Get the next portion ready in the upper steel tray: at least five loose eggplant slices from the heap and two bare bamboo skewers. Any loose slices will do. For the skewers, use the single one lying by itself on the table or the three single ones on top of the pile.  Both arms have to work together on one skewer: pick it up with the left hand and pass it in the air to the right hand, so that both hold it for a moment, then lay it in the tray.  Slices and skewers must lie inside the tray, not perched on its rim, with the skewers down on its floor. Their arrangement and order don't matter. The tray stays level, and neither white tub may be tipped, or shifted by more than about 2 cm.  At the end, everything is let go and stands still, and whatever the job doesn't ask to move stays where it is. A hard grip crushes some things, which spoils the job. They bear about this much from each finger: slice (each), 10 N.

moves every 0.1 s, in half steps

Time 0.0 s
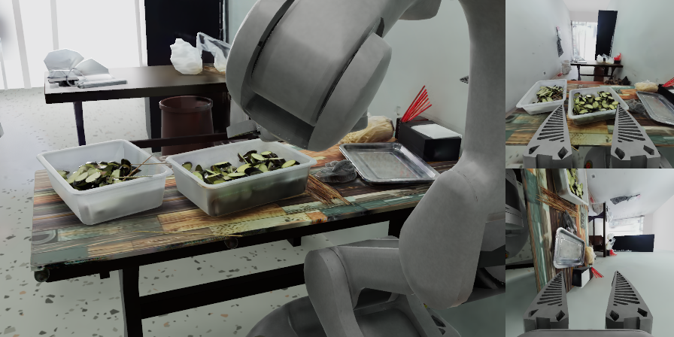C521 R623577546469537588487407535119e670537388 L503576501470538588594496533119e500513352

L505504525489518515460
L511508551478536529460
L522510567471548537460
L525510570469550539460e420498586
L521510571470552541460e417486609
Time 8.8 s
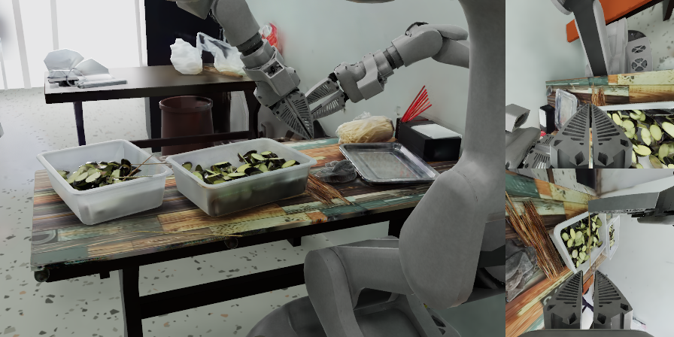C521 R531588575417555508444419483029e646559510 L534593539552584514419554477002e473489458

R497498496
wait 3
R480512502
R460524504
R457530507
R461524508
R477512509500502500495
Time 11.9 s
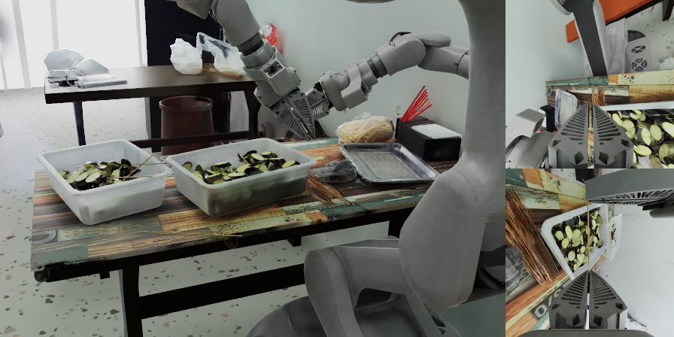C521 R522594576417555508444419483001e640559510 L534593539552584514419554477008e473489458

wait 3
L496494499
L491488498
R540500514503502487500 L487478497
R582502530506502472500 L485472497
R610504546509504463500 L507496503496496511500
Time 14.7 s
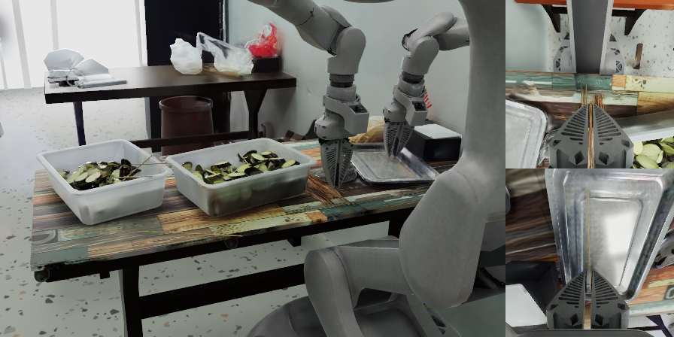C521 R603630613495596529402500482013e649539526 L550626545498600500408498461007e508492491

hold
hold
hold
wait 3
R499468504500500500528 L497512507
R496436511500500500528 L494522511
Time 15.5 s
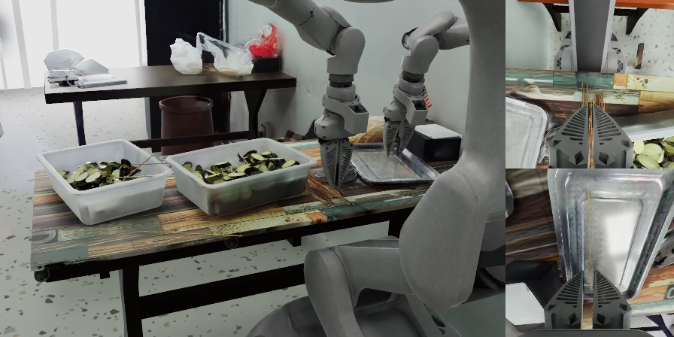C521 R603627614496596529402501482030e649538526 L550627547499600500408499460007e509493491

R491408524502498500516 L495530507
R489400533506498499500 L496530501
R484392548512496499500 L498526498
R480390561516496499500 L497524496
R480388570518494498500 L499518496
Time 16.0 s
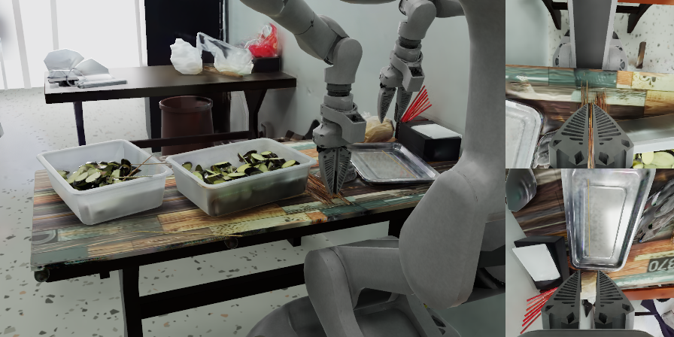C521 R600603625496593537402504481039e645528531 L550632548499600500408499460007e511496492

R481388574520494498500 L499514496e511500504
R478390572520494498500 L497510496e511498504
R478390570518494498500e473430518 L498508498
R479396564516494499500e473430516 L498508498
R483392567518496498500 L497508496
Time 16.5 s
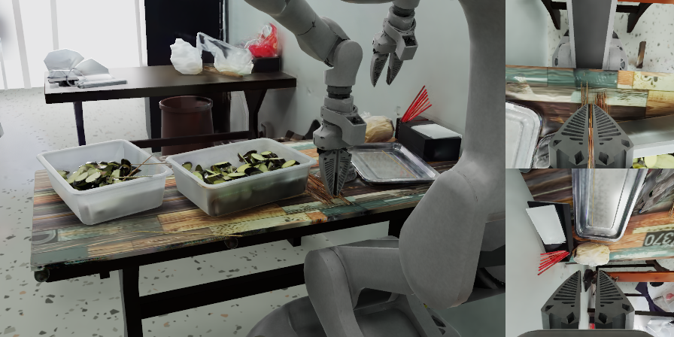C521 R596580642496586551403509478039e639515535 L550633548499600500408499461007e512496493

R487434537512498499500 L497508496498500500495
R492472510 L497508495498500500495
R500494500 L498508492
L498508492
L498508492
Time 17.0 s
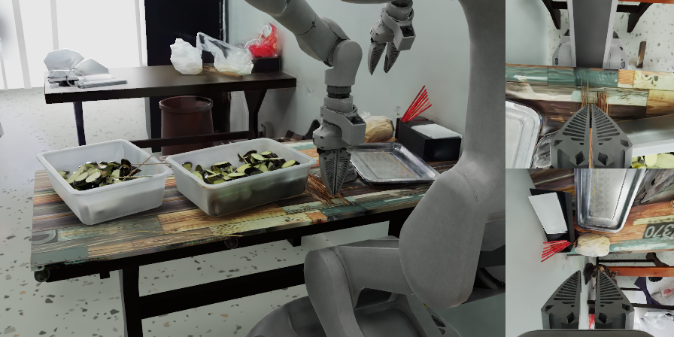C521 R595574645496584554403511477039e637511536 L550633548499600500408499460001e513496493

L498492492
L498474492
L497462495
L494456501
L496472503
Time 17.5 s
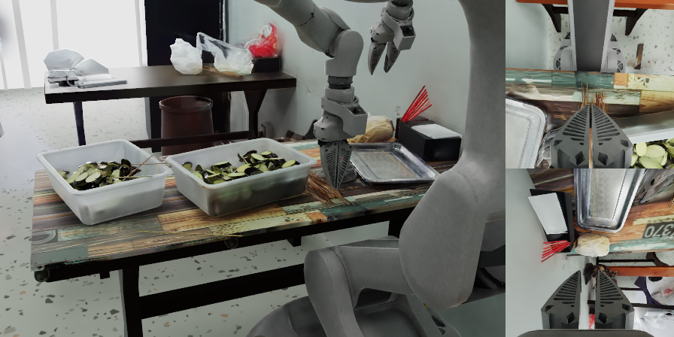C521 R595574645496584554403510477039e637511536 L550627547499600499408499461001e511492492

L496488503
hold
hold
hold
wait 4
L509468504502500498500
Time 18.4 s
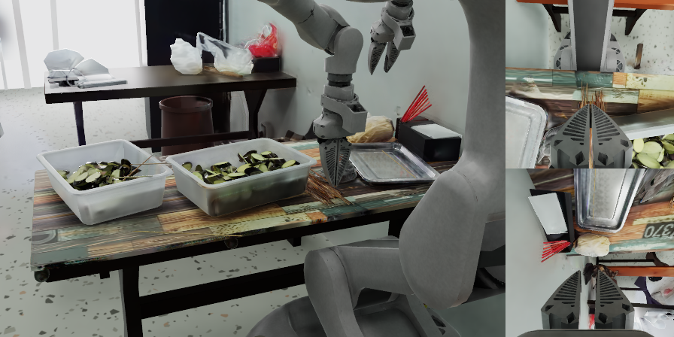C521 R595574645496584554403510477039e637511536 L550625547499600499408499461001e511491492

L518438508
L538432525505502493500
L557444537507502486500
L574470542508502480500
L585490545510504478500
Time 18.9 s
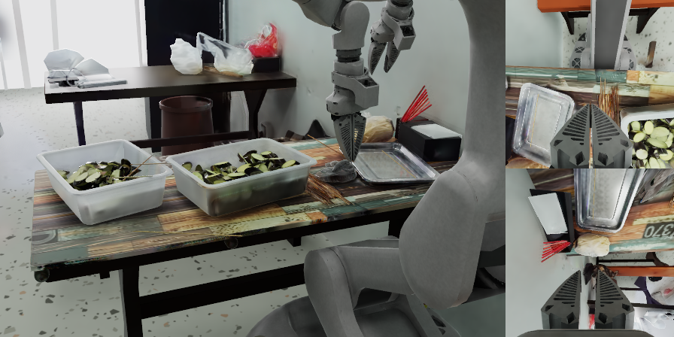C521 R595574645496584554403510477039e637511536 L563612555510599505409511461001e511486492

L588504541509504476500
L586508541509504476500
L584510542509504476500
L588510541510504478500
L588514539510504478500
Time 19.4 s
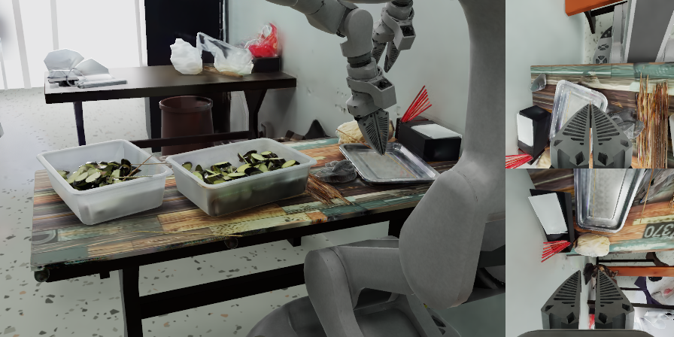C521 R595574645496584554403510477039e637511536 L585612568531594514413534465001e517494494

L587518537510504478500
L574536530507504482500
L566550521503502487500e551562510
L549564510501502494500e557562507
L538576496
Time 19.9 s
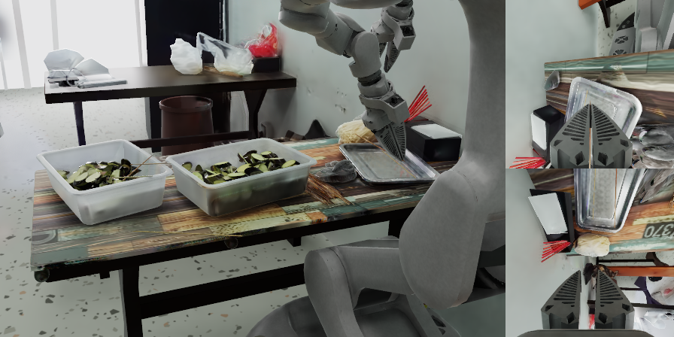C521 R595574645496584554403510477039e637511536 L599621576542589519417546467001e528505496

L525568493
L518556490
L510534490500502498511
L506516491500502498511
L499508494500502500509
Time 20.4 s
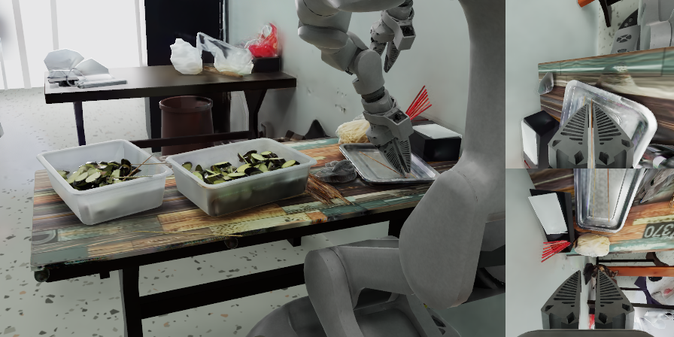C521 R595574645496584554403510477039e637511536 L602629576543588518418547468010e537511496

L497506496
L501506494
L501506494
L499504496
hold
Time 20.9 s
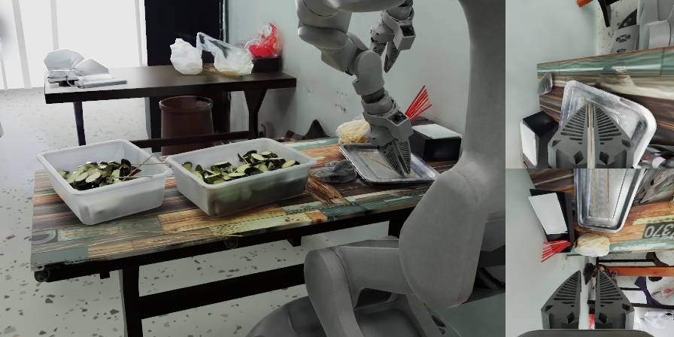C521 R595574645496584554403510477039e637511536 L602630575543589518417546468010e536511496

hold
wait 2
L492460500498500502527
L484420499498498502527
L438408509497490507515
L393424506497486515500
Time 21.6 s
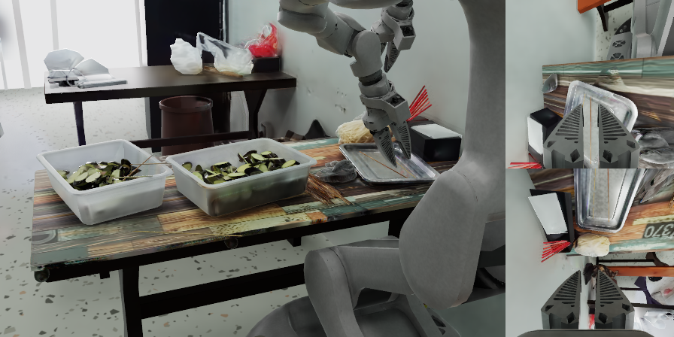C521 R595574645496584554403510477039e637511536 L595619573539591516416542465036e525503496

L371442507495482517500
L366450506493480518500
L364458504493480518500e436472479
L365458502493482518500e444476477
L365464500493482518500
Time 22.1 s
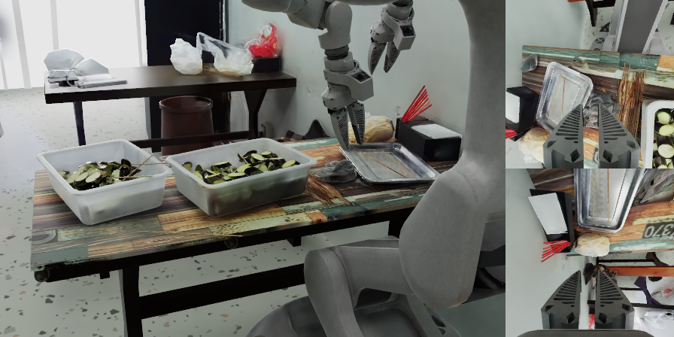C521 R595574645496584554403510477039e637511536 L562609572521597515417526451036e508494491

L367466499492480518500
L367468499492480518500
L365474498493480518500
L366486495493482518500
L368498495491482516500
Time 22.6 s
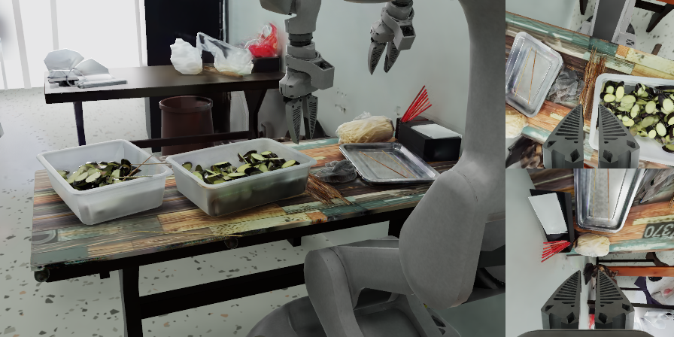C521 R595574645496584554403510477039e637511536 L529605571503599510423509437036e503490488

L397520497493486514500
L426540497496490509500e523508512
L465530497497496505500e519504510
L495498507
L509490506
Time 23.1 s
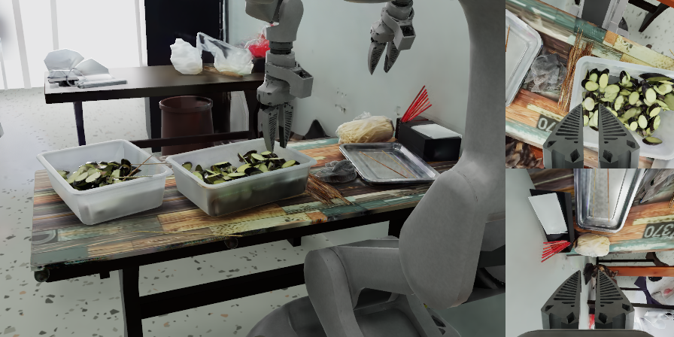C521 R595574645496584554403510477039e637511536 L516610570497600507426502432036e506491490

L502496500
hold
L500496502
L500496502
L502496502
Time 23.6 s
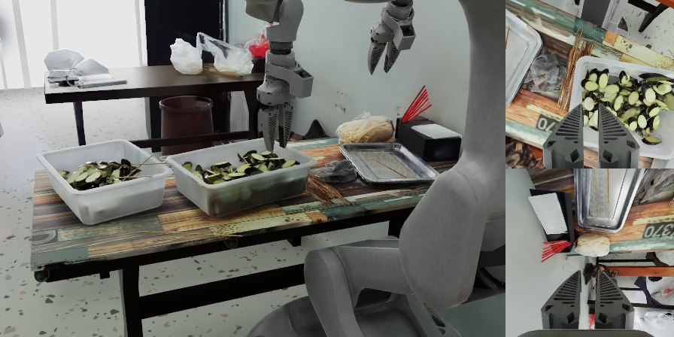C521 R595574645496584554403510477039e637511536 L515610570497600506426502432036e506491490

hold
hold
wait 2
L500522502
L501542504498500502500
L500552502
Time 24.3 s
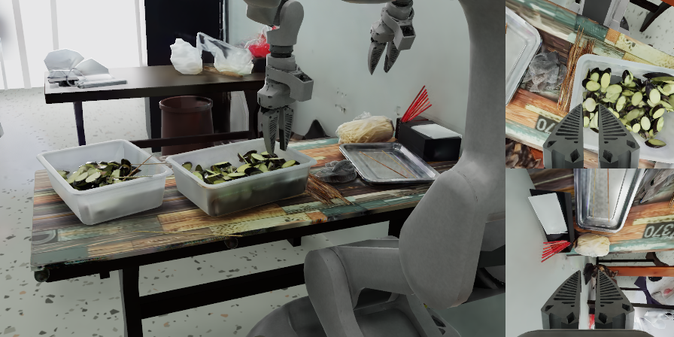C521 R595574645496584554403510477039e637511536 L516614571497600506427502432036e508493491

L500548500
L498534498
L497524496
L498514498500502502490
L496510499500502502490e511498504
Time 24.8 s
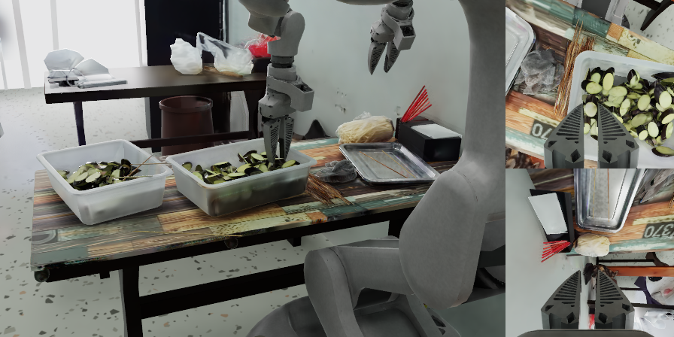C521 R595574645496584554403510477039e637511536 L516619571496600506426501432029e511497493

L496508499500500500494e511498504
L496500501
hold
hold
L496472501
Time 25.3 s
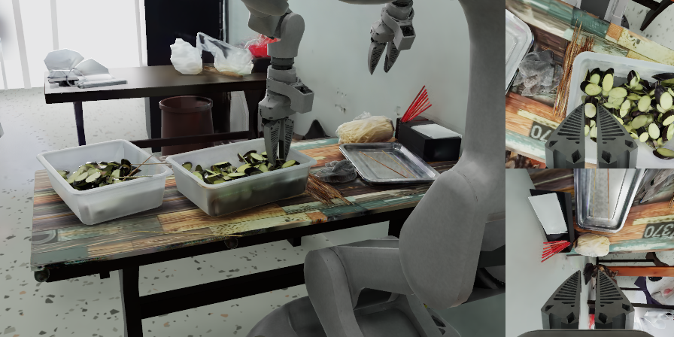C521 R595574645496584554403510477039e637511536 L516619571496600506426501433027e512495493

L498444500
L498424500
L498420502
L496450503
L496480503
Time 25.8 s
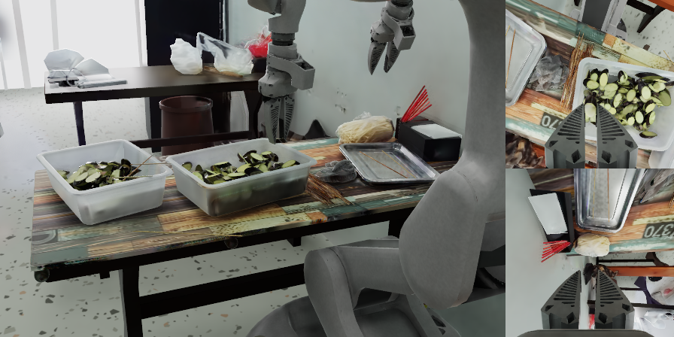C521 R595574645496584554403510477039e637511536 L516605571496600506426501433027e508487490

hold
hold
hold
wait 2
L541500520508504498500
L582498538516508499500
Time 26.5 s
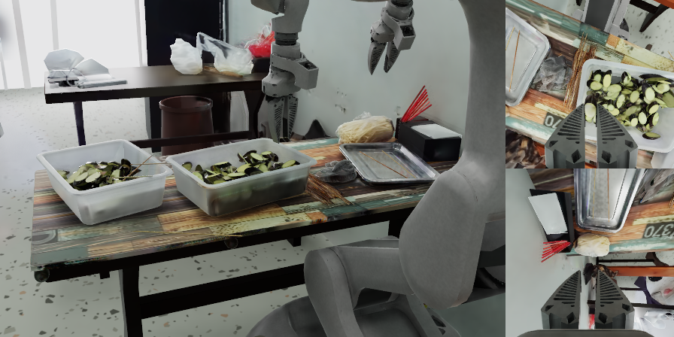C521 R595574645496584554403510477039e637511536 L521605573497600509426504433027e508487490

L612500554524512497500
L623502560526512497500
L629508561527514494500
L633516560527514494500
L632526556525514495500
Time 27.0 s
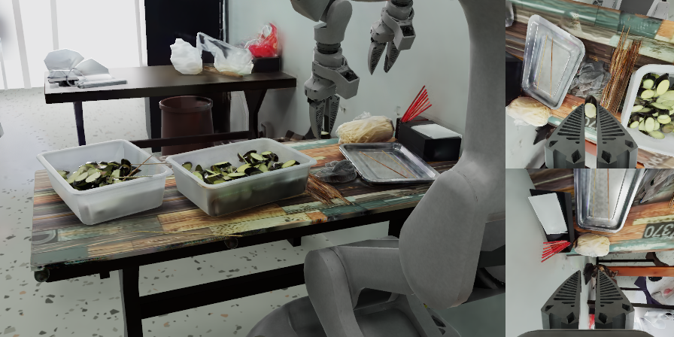C521 R595574645496584554403510477039e637511536 L550607588502595532420521444027e513488493

L634528556523514495500
L634530554523514495500
L634530556525512495500e559560516
L634532554525512495500e566566513
L635540547523512495500
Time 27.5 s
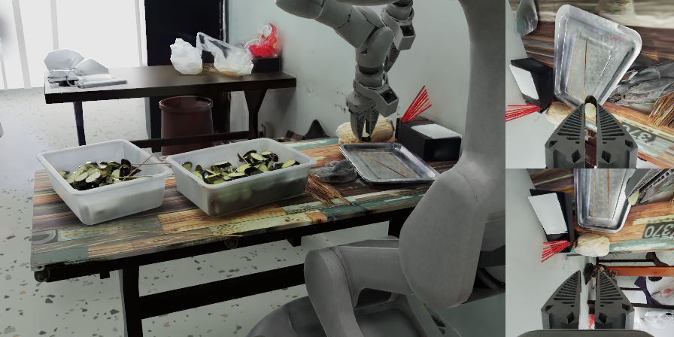C521 R595574645496584554403510477039e637511536 L581613604510585552416535459027e528499496

L615552539520512496500
L596566529516510497500
L553572511508506498500
L531570493
L511544494500502498507
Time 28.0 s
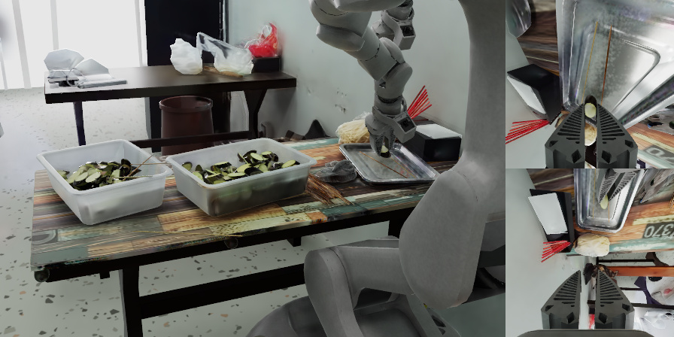C521 R595574645496584554403510477039e637511536 L595626610514580559415540466028e546512495

L511520492500502498507
L507506494500502500505
L504502497
hold
hold
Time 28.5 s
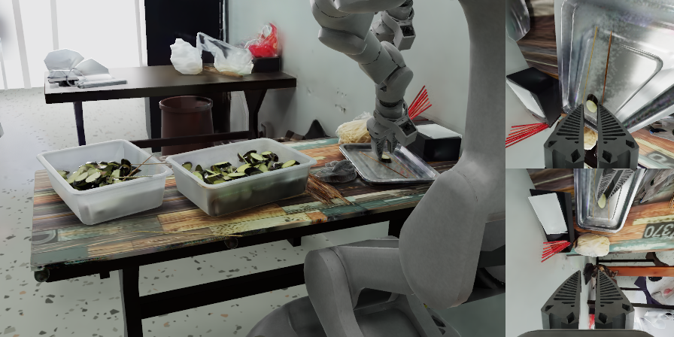C521 R595574645496584554403510477039e637511536 L596628609515580559415540467032e546513495

hold
hold
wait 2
L495460495498498500500
L486420491
L444410477493490497500
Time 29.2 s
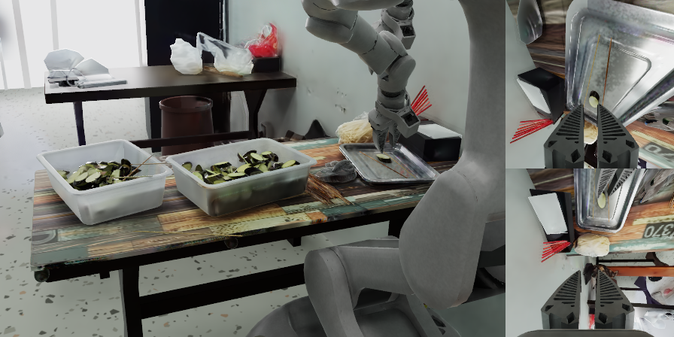C521 R595574645496584554403510477039e637511536 L595620606514581557415540465032e538508496

L407428456485482499500
L386450442481478498500
L385458438483478497500e385466477
L380466435483476497500e389476468
L381472431481476498500
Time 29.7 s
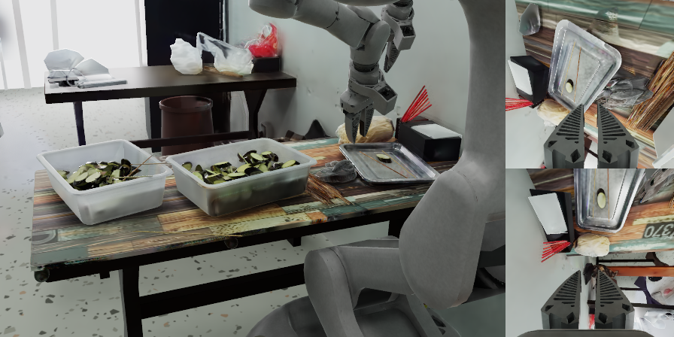C521 R595574645496584554403510477039e637511536 L569610590506589546424534445032e511497492

L383472430479476498500
L386468434481476498500
L386472432483478497500
L385476430481478496500
L385480430481476496500
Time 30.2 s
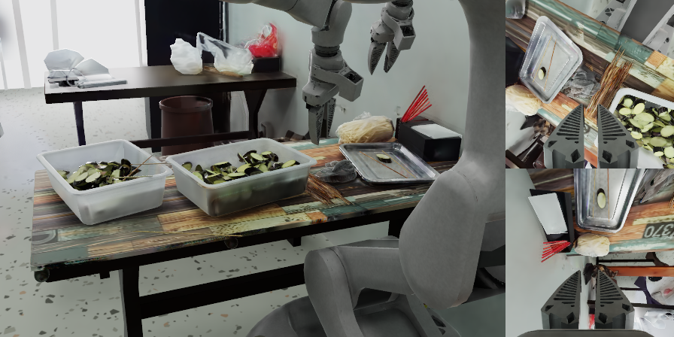C521 R595574645496584554403510477039e637511536 L541605571501595530438524426032e492490481

L388482432481476498500
L387488428481478498500
L387492428481478496500
L388496425479478496500
L389496427479478498500e468476456
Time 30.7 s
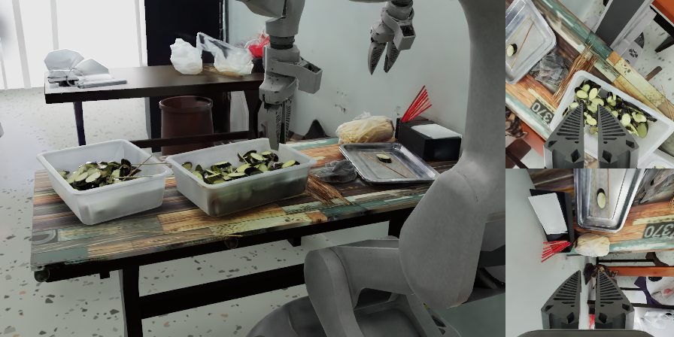C521 R595574645496584554403510477039e637511536 L513604553499599512454510412032e481487469

L389498427481478498500e475474458
L390492433483478497500
L414510449487482497500
L434532459489486496500
L470526474493494497500e500500502
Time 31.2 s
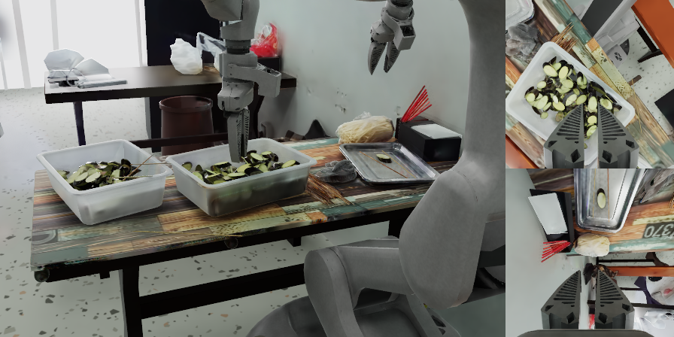C521 R595574645496584554403510477039e637511536 L491608539499600500469499405032e476485462

L493510487e505492505
L506490509
L508492507
L507498503
L507498503
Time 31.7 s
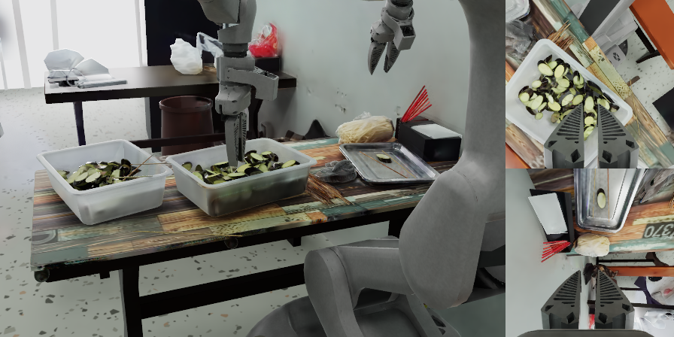C521 R595574645496584554403510477039e637511536 L491608538499600499469499405032e476485463

L504498501
hold
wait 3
L500520500498502500500
L500542500496504501500
L500550498
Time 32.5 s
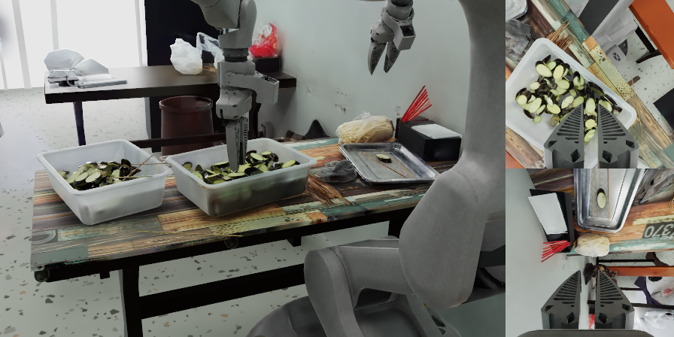C521 R595574645496584554403510477039e637511536 L491612539500600498467498406032e478486465

L499546496e515508523
L497532496e514496519
L499510506
L500498510502502502490
L500500502500502500490
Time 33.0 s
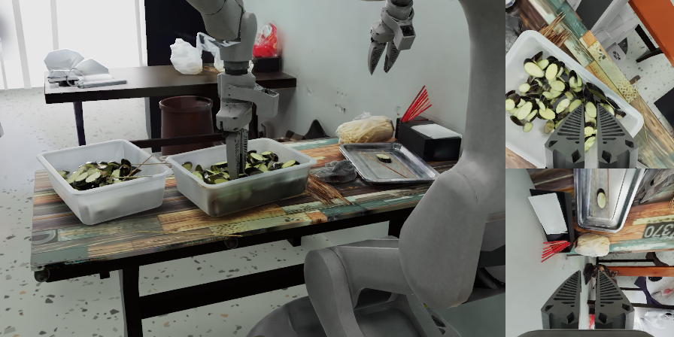C521 R595574645496584554403510477039e637511536 L491618538499600498466498406026e480486468

L500500502500500500494
hold
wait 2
L498474500
L498450500
L496432503
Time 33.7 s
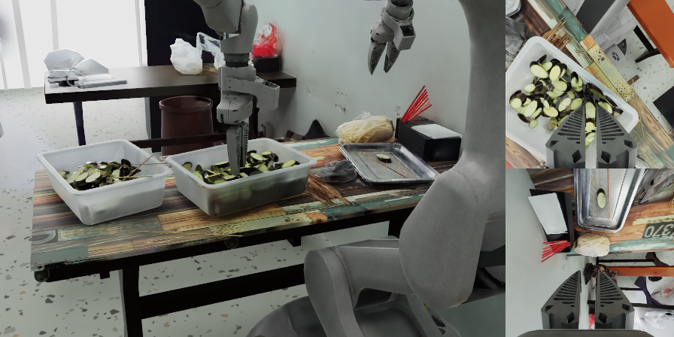C521 R595574645496584554403510477039e637511536 L491612538499600497466497406023e479484467

L496430503e504450489
L498456502e507462494
L498476509
L503494504
hold
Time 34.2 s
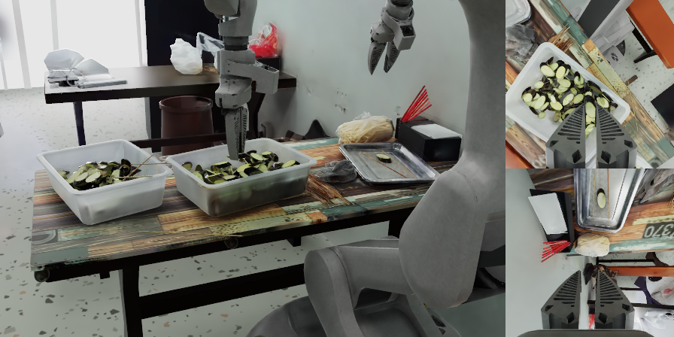C521 R595574645496584554403510477039e637511536 L491605539499600498467498406023e480478466

hold
L545498521506510501500
L589498545513520501500
L617496561515526505500
L624496564517526505500
L630500563517528505500
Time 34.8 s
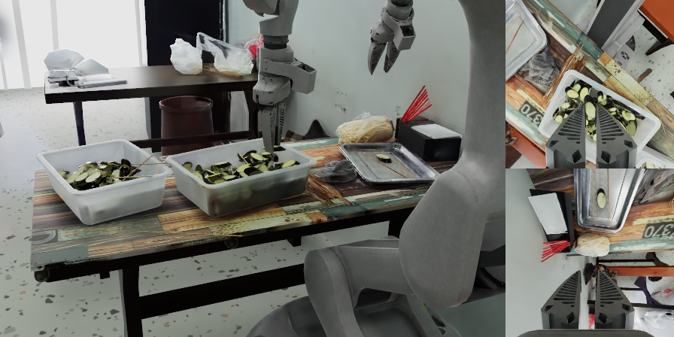C521 R595574645496584554403510477039e637511536 L515604551498600510451508413023e487477473

L627502561517528505500
L630504563517528505500
L630508563515526505500
L632514562515526505500
L632520562517528505500
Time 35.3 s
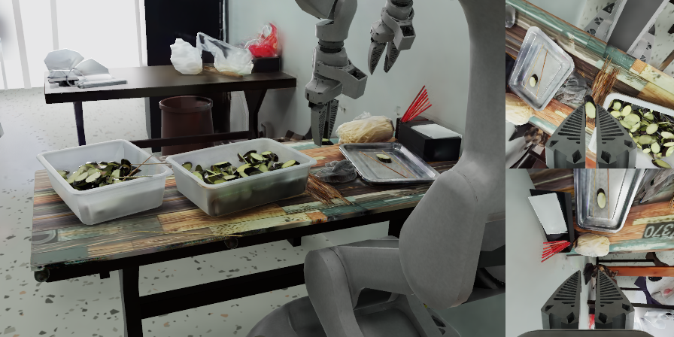C521 R595574645496584554403510477039e637511536 L547605567499597525432517429023e503479486

L631526560517528503500
L631530560517526503500
L631534560517526503500e584556538
L635536558515528503500e589562533
L633542552513528503500
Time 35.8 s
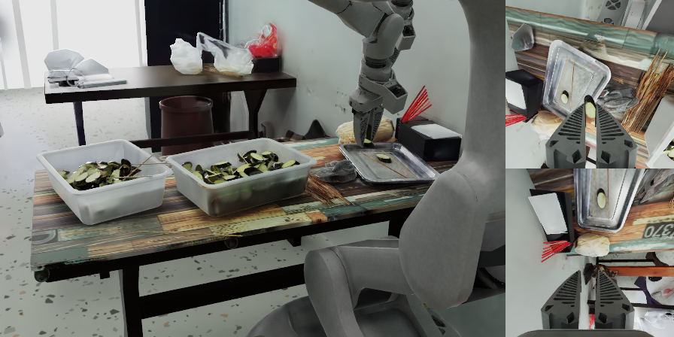C521 R595574645496584554403510477039e637511536 L578611584503592539417525450023e523490495

L636540553515528503500
L618552545513524503500
L597568533511520502500
L556574513504510501500e564572493
L522572497
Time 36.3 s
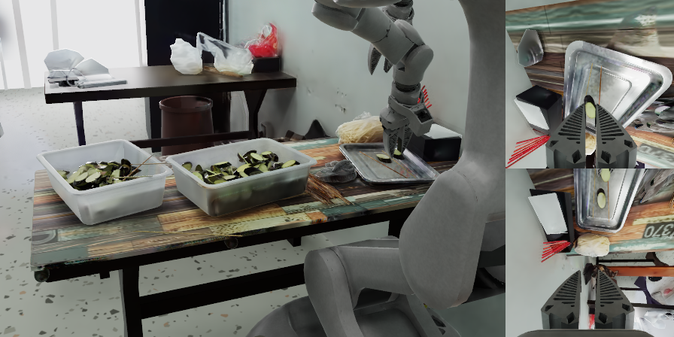C521 R595574645496584554403510477039e637511536 L600624594508588547410527465023e545504497

L504550489498500500508
L503522493498502500508
L502504500500502500505
L500504498
L500502498
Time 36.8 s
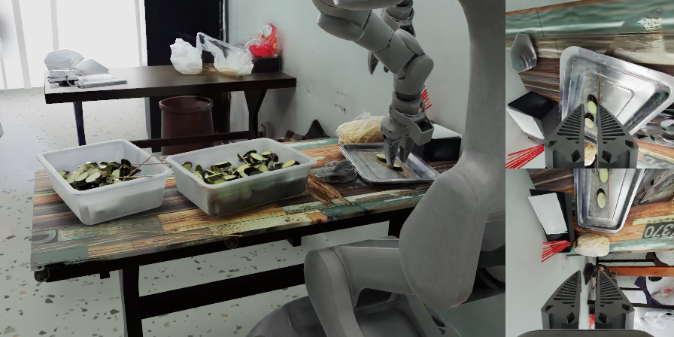C521 R595574645496584554403510477039e637511536 L601628593509588546410527466029e547508496

L495502503
L496502503
hold
hold
hold
L489456496498498500500
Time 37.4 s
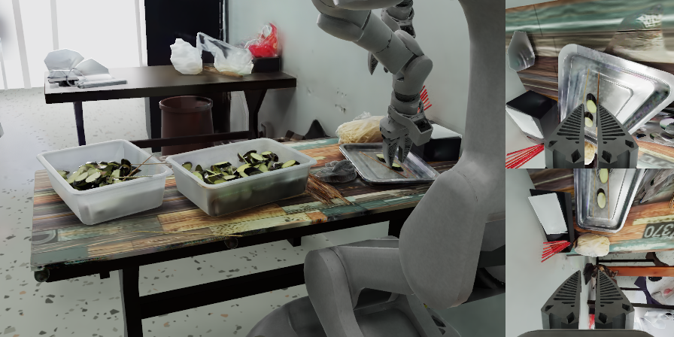C521 R595574645496584554403510477039e637511536 L600628593509588546410527466029e545506496

L478412492
L427406491496488499500
L382430482490480500500
L358450475488478501500
L357456473487478499500e385472479
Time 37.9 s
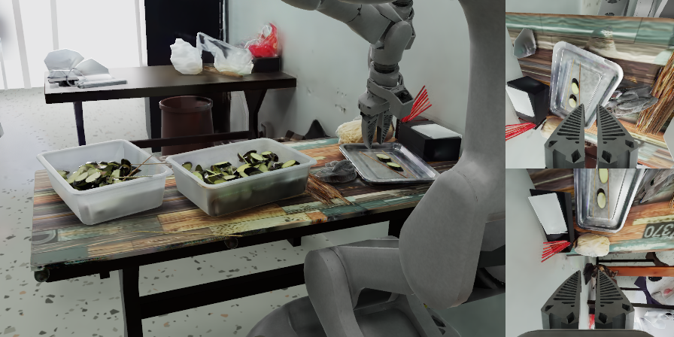C521 R595574645496584554403510477039e637511536 L579612587504592540415524454029e524494496

L355462469485478499500e392478472
L354470465485478499500
L357472462485480499500
L358468466485480499500
L358472464485478499500
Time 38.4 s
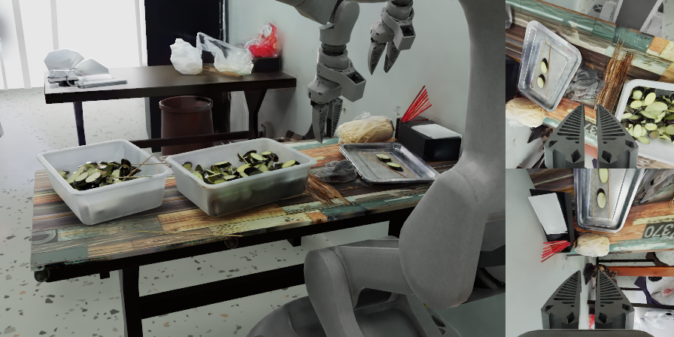C521 R595574645496584554403510477039e637511536 L544606578498596528425517436029e502488488

L360478464487478499500
L360486464485478499500
L359492460485480499500
L359496462485480499500
L359498460485478499500
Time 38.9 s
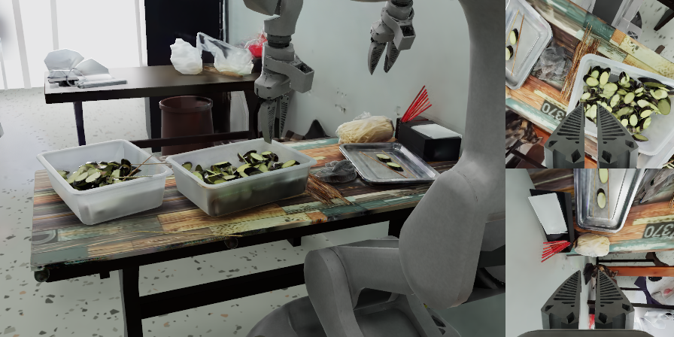C521 R595574645496584554403510477039e637511536 L509604569495599515438509422029e492486480

L361500462485478499500
L363502461485480499500
L389522468487484499500e510510510
L415542475489486498500e523522522
L462524494496494499500
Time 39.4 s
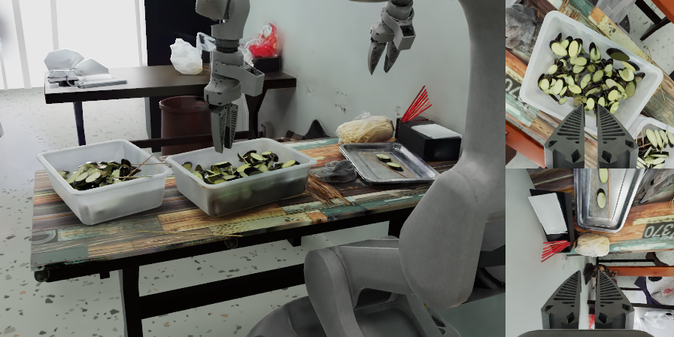C521 R595574645496584554403510477039e637511536 L481609561493600504450501413029e491489481

L496508499
L508500500
L506500501
L506500501
L506500499
